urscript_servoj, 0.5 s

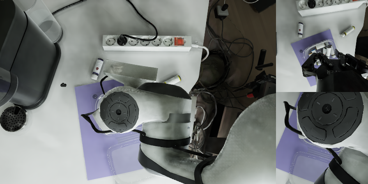R joints 6 29 -8 -120 -16 148 -85, 588 -50 82, 2 -22 -98, -99 -12 1, 56. Camera 537 54 798, 6 -19 -98, -95 -31 0
servoj([0.1084, 0.5042, -0.1403, -2.0861, -0.2802, 2.5900, -1.4797])
rq_move(94)

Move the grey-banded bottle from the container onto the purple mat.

servoj([0.0904, 0.5367, -0.1258, -2.1163, -0.2669, 2.6630, -1.4947])
rq_move(155)
